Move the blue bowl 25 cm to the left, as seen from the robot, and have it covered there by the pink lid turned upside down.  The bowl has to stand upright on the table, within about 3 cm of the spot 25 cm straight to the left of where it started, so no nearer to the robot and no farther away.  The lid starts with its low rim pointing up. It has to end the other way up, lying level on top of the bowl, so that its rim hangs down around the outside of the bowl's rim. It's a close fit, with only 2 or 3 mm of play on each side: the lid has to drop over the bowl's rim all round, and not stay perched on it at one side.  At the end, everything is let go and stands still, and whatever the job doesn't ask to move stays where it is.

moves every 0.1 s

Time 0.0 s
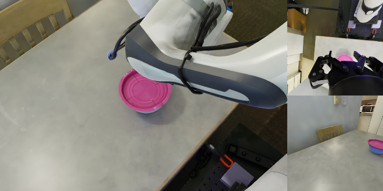C560 R528658358538592505444527422088e577566265

R501513507497503506463
R501526515495505512463
R501529516494506513465
R502535521492507516474
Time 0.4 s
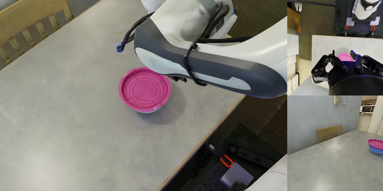C560 R529663360530595500438520424062e577565268

R501538523492508518484
R500530519493506515493
R501532520493506517500
R499534521492507519500
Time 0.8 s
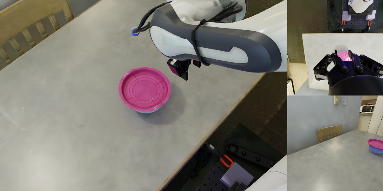C560 R529673365514599491431503428050e575565274

R499537523491509522500
R501540526491510523500
R502539527491510523500
R502538527491510523500
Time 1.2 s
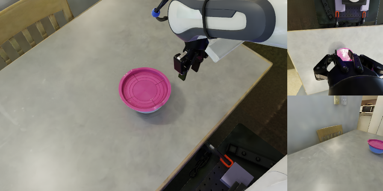C560 R530684370489598481426479437050e572564282

R501536527491509522500
R501533529492509522500
R500531530492509521500
R501530530492509521500
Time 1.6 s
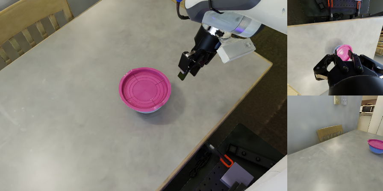C560 R530693375464590475427456448050e566566294

R501528527491509521500
R502526525490509522500
R502524524490509522500
R502522524491509523500
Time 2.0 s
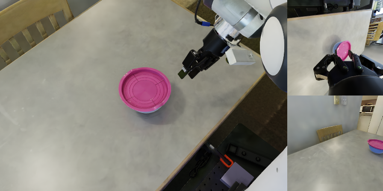C560 R530700380442576472434436461050e559570308

R501520523491508523500
R501518522491508522500
R501514518494506516500
R500512517494506516500
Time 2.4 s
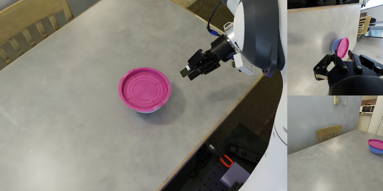C560 R531705383426561472445421473050e556578322

R497509515495506517500
R496506514495505516500
R498506514495506518500
R499507514494507520500
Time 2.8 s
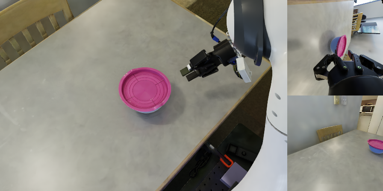C560 R530707385416547473457412481050e557584331

R500505512495506516500
R501506512494507517500
R500504511493508519500
R498501511492509523500
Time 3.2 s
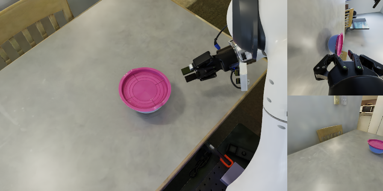C560 R530708386408530477471405491050e560591339

R500501511492510524500
R501502510495507518500
R502502509498504512500
R500499509500502507500
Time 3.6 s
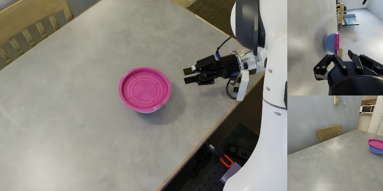C560 R530710386403514483486401499050e564599345

R498495509501501504500
R498494509501500503500
R498494508
R500496506
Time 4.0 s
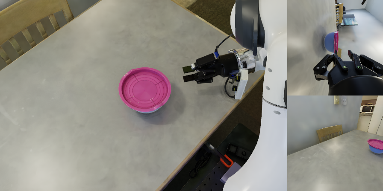C560 R530709388402512482488401498050e565600346

R501498504
R502500501
hold
hold
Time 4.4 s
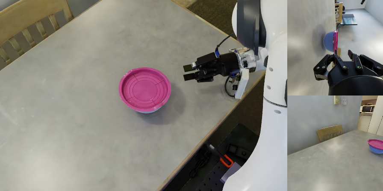C560 R530709388402511483489401498050e565600346

hold
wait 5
R490505495
R483509490
R482510489
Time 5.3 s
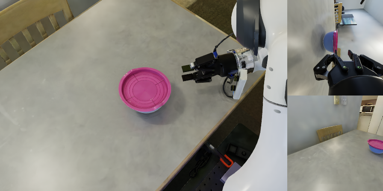C560 R528709388402510482490400499050e565600346

R479511488
R480511489
R481510490502501497500
R483509490503501497500
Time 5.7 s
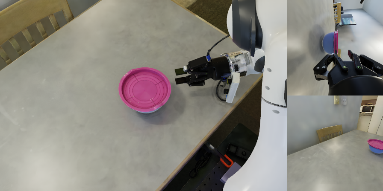C560 R523711386402508482491400501050e563601347

R487508491503501497500
R489506492503501497500
R490504492503501497500
R490503493503501497500
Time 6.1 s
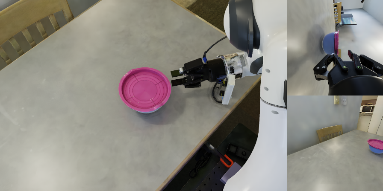C560 R520712385402508482491400501050e562601347

R490503493503501497500
R489502493503501497500
R492502493503500497500
R494501494504500497500
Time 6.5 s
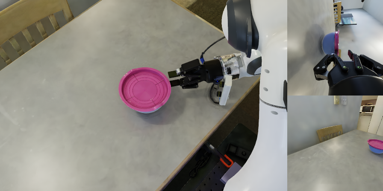C560 R517712385402508482491400501050e561601347

R496501494504501497500
R498501495504501497500
R498501495503501497500
R498500494503501497500
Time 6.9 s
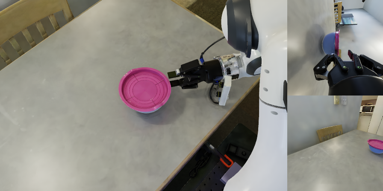C560 R517713384402509482491400500050e561601346

R498499495503501497500
R498498496
R499497498
R500498499
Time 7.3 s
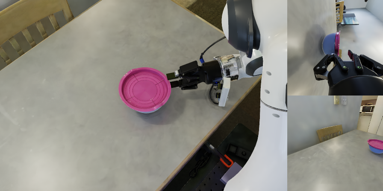C560 R516712383402512483488401498050e560598345

hold
R502501501
R502502501
R501502501
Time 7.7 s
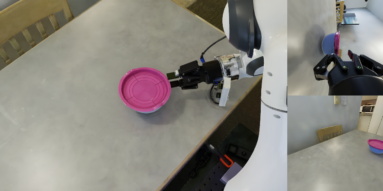C560 R517712383402512484488401498050e560598344

R500502501
R500502501
R500502500
R500502500499499501460
R500502500499499501460
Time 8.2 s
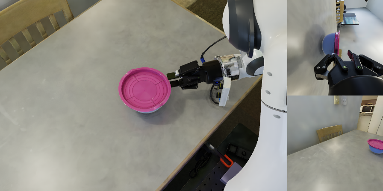C560 R517712383402512484488401498042e560598344

R500502500499499501460
R500502501499499501463
R500501501500499501473
R500500501500499501482
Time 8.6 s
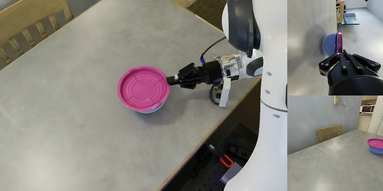C560 R517713383402512484488401498005e560598345

R500499501500499501491
hold
hold
hold
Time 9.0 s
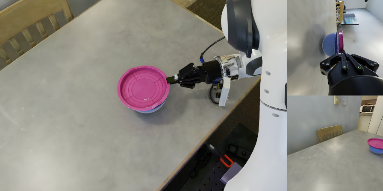C560 R517713383402512483489401498001e560599345

hold
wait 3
R501488499499500501499
R501476499
R501459499499500503499
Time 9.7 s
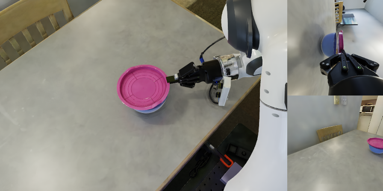C560 R517711384402509483491400498001e560598344

R501445499499500503499
R501442498
R501446495498501501499
R501461493
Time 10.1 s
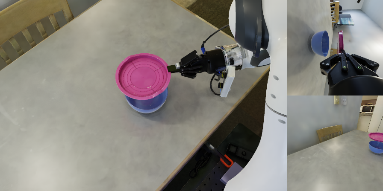C560 R517697386402506483494400498001e561592340

R501475491
R501487490
R501493490
R501496492
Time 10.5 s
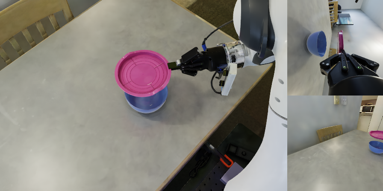C560 R517694385402505483495400498001e562589337

R501495493
R501495495
R501495497
R501497499
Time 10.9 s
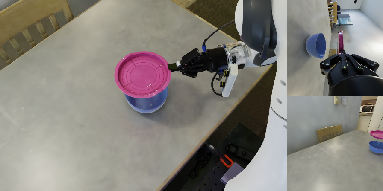C560 R516693383402505483495400500001e562588336

hold
hold
R500502501
R499503501
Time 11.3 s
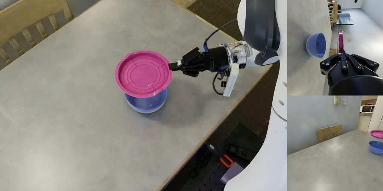C560 R517692383402506484494400500001e563587335

R499502501
R499502501
hold
hold
hold
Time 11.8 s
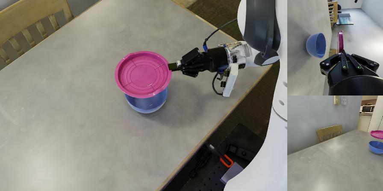C560 R517692383402506484494400500001e563587335

hold
R500501501479501497499
R500501501458502493499
R500502501439503489499
R500502501432503488499
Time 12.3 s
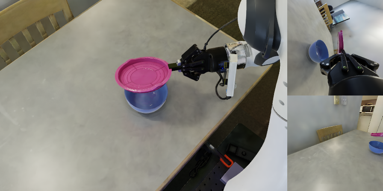C560 R517692383401506484488409539001e563587335

R500502501447502491499
R500502501444502490499
R500502500440502489499
R500503500451502491499
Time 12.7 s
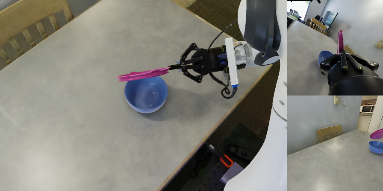C560 R517692383401506484483447583001e563587335

R500503500446502491499
R500502500440502490499
R500502500451501492499
R499502499446501491499
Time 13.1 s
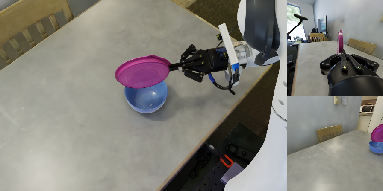C560 R517693384401507485485498599001e563587335

R499501499440502491499
R499501499451501493499
R499501499445502492499
R499501499440502491499
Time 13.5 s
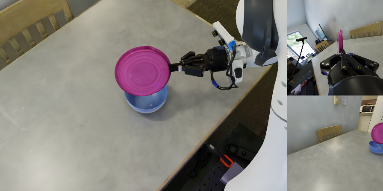C560 R517693383401507485490551586001e562587335

R499500500451501493499
R499500500445502492499
R499500500440502491499
R499500501451502493499
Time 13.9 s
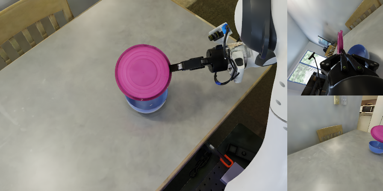C560 R517693383402507484499589546001e562587335

R499500501454502493499
R498500501455502493499
R498499501466501496499
R498499501480500498499
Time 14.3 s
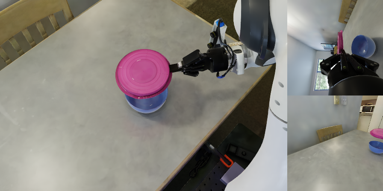C560 R517693383402508484507600507001e561587335

R498499502491500500499
R498500502495500501499
R498500502
R498499502
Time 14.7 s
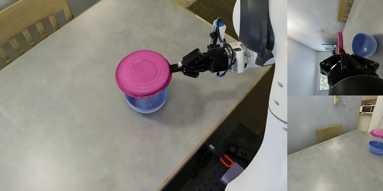C560 R517693382402507483507600501001e561588336

R498500503
R498500504
R498500504
R499500503
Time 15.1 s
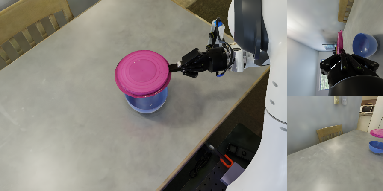C560 R517693383402506483506600500001e559589337

hold
hold
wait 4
R499514499502500495499
R498530498503500489499
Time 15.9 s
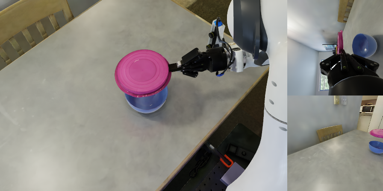C560 R517694384402507483507600500001e559589337

R498531497503500489499
R496539495503499486499
R495545493504499484499
R496538493504499486499
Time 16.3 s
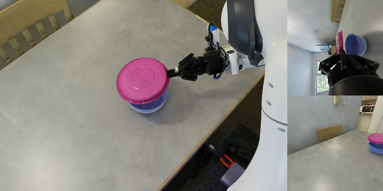C560 R516704384403520483520598502001e557590337

R498533493503500491499
R501529495503500495499
R509525498503501497499
R514522499503500498499
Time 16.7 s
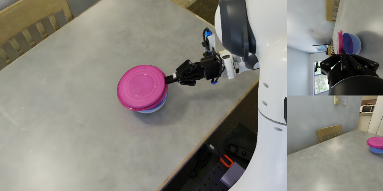C560 R516710382405525483525597502001e555591338

R517518502502500500499
R519515504502500501499
R518516504501500506499
R516517502501499510499
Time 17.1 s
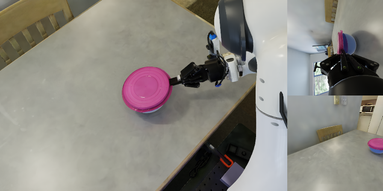C560 R520714383404523484523597502001e556595342

R513518501500499511499
R510519500500499511499
R507517501500499510499
R504514501501498509499
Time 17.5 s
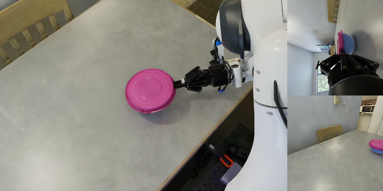C560 R523718383402514484514599500001e559604348

R503512502501499508499
R503511503501499508499
R504511502501499508499
R504509502502500506499
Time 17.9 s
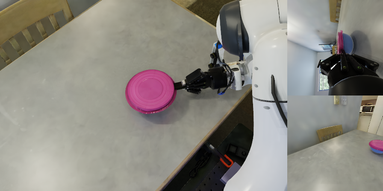C560 R523721383402508483508600499001e561609351

R503506502502500504499
R502504501502500503499
R501502502
hold
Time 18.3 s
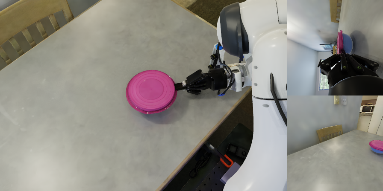C560 R524722384402506483506600499001e562612353

hold
hold
R502501499
R501501498
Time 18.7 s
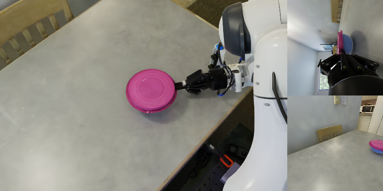C560 R524722384401504484504600500001e563613353

R501500498
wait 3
R500500498
R500500498
hold
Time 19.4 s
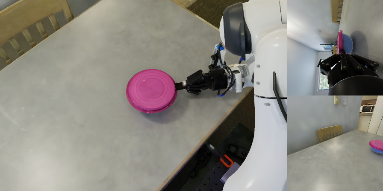C560 R524722384401504483504600501001e563613353

hold
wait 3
R497499497
R494499495500500501499
R487499488
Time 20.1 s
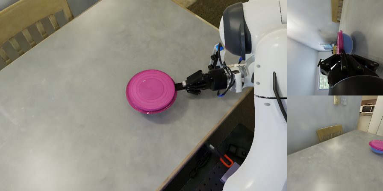C560 R524722383402504483504600500001e563613353

R481499481
R473499472
R467499466
R468498469
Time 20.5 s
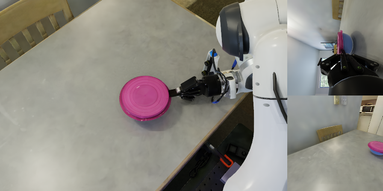C560 R517723376402501480501600500001e561612353

R465497469501503498499
R464495470501504498499
R469495475501504498499
R468495473501504498499
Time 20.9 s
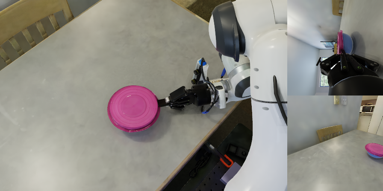C560 R508723367402501479501600500001e556609351

R467496472501505497499
R470496475501505497499
R468496472501504497499
R467496470501504497499
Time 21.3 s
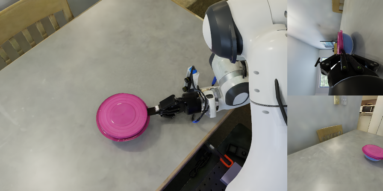C560 R499723359402501479501600500001e553607349

R470497474501504497499
R469497471501504497499
R468497470501504497499
R472497473501504497499
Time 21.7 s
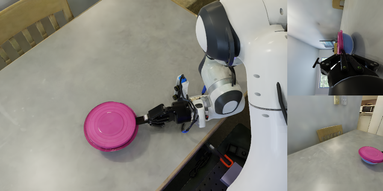C560 R490722351402501479501600500001e549605347

R473498474500504497499
R475498476500504497499
R478498479501504497499
R481499482501504497499
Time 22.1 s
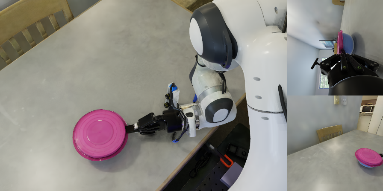C560 R482722344402500480500600499001e545603345

R486499487501504496499
R489500490501503496499
R491500492501503496499
R492500492501503497499
